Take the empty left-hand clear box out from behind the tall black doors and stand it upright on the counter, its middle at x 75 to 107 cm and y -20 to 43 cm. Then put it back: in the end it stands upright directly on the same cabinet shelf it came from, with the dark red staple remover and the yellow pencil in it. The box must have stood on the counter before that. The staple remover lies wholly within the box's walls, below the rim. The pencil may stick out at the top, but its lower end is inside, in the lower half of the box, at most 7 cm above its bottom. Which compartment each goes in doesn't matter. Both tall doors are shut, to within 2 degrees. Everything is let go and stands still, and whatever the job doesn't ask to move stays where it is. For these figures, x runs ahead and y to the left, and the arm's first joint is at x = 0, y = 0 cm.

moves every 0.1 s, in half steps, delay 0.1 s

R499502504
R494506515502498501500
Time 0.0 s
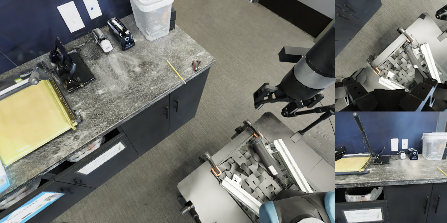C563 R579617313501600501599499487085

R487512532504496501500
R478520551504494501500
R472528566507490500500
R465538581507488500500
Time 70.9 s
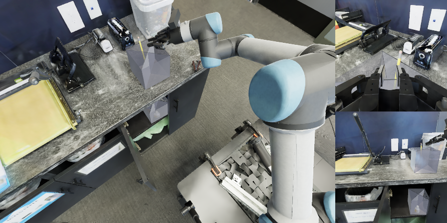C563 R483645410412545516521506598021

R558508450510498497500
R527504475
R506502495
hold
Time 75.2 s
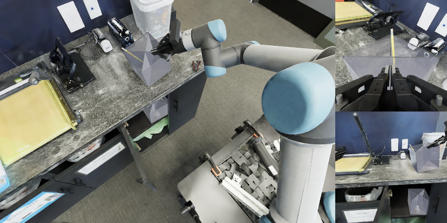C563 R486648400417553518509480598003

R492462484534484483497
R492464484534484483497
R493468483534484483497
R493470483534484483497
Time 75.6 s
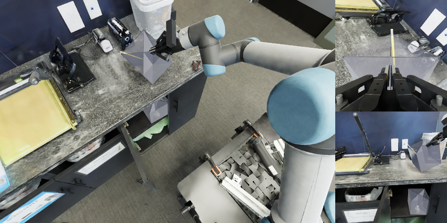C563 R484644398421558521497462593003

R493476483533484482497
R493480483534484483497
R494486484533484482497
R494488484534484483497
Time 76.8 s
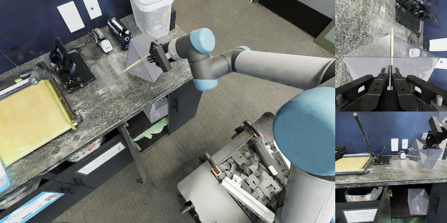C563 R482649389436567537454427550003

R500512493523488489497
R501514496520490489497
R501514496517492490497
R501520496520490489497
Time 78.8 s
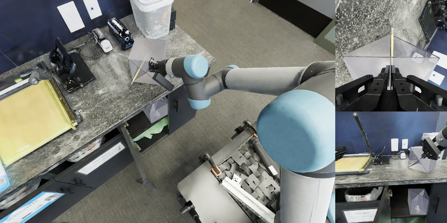C563 R483661387441564549432428514003

R500500500504498498497
R500500500504498498497
R502500501504498498497
R502500501506498499497
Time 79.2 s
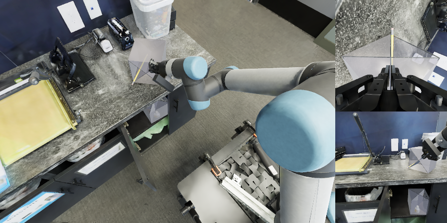C563 R483662386442564550431429512003

R500500500506498499497
R500500500
R500500500506498499497
R502500501
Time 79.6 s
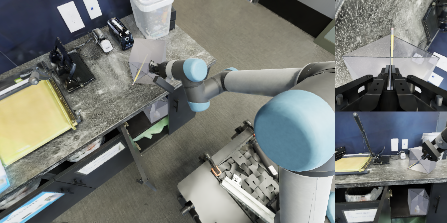C563 R483663386442564551430429510003

hold
hold
R499496502
R499496502
hold
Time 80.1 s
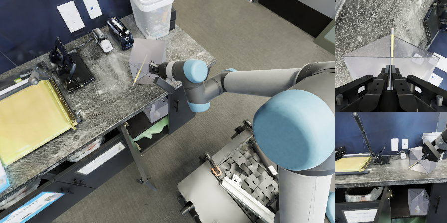C563 R483664386442563551430429508003

R502496501
hold
hold
R500496500
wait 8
R501504498501500498497
R501508496
R501510496
R500512497
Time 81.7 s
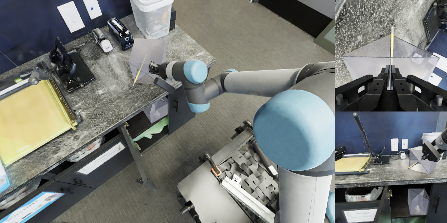C563 R484664386442563552430429507003

R500514497
R500518497
R500516497500502500517
R498514499500502500517
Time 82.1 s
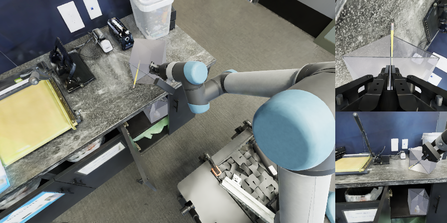C563 R484664386442562552430429507003

R498512499498500499517
R500514497498500499506
R500514497
R501512498
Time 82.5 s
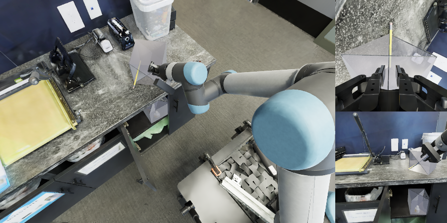C563 R484664386442562553430429507020

R498512499
R498508499
R500504500
hold
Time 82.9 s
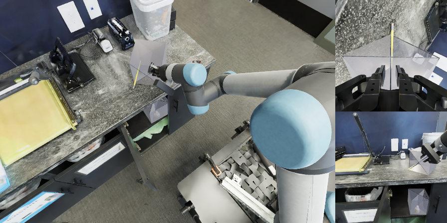C563 R483666386442562553430429507020

hold
R503496490
R503492478
R505488472
R504484473
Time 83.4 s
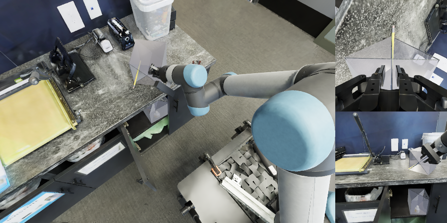C563 R484666383443563553430429508020

R505482476
R503482478
R503484482
R499476487500500500530
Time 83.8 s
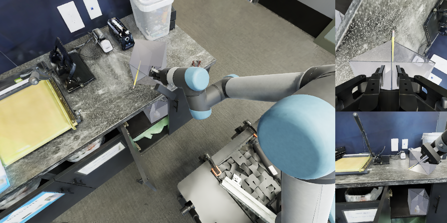C563 R485664379443563552430429508020

R498466489500500500530
R498458489502500501529
R500458490502500501517
R500460490502500501506
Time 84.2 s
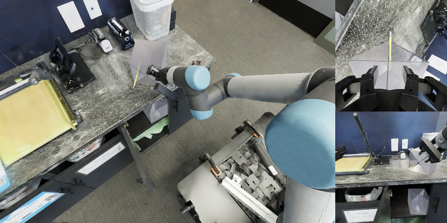C563 R485660377443563552430429508047

R499466492
R499476494
R500486497
R500490497
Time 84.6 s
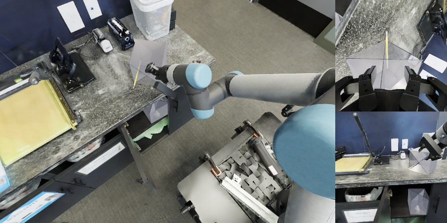C563 R485656376443563552430429508050

R498492499
R498492499
R500494500
R500496500
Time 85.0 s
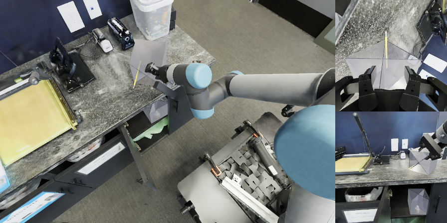C563 R485656376443563552430429508050

hold
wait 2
R543516499508502489500
R623542489521508471500
R658550482525510461500
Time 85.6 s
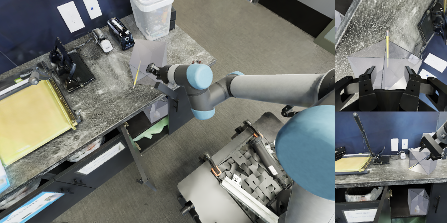C563 R489657376445563555427432506050

R607530488517508476500
R534506497506502492500
hold
hold
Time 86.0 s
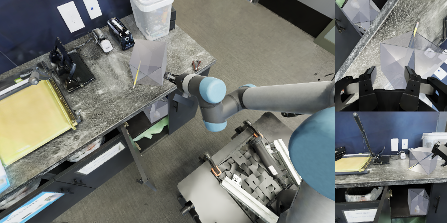C563 R505662373456565563419442503050

R503502502
R503502502
hold
hold
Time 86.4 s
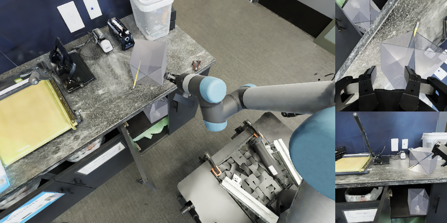C563 R506662374456565563419442503050

hold
R514510518504502491500
R548528561514506473500
R596550610524512449500
R638564640529516428500
R657564638525516420500
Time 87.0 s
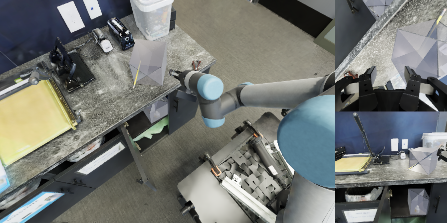C563 R516667386473565571409459502050

R645554610516516426500
R602536570508512447500
R550518530503506475500
R513508509500500493500
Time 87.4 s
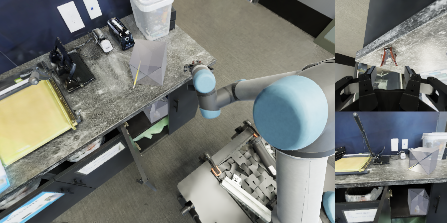C563 R539675404506562578400499508050

R500504500
hold
hold
hold
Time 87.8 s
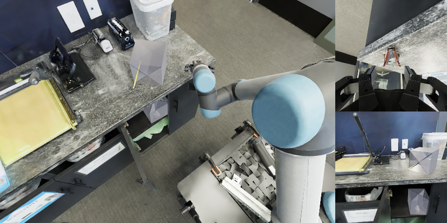C563 R540676405506562578400500508050

R499514504
R500524510500496500500
R500526510
R500524510500494500493
R500526510500496500493
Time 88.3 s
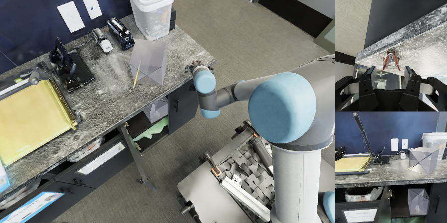C563 R540679406505562578400500506050

R500524510500496500493
R500524510
R499526512500496500500
R500524510500496500493
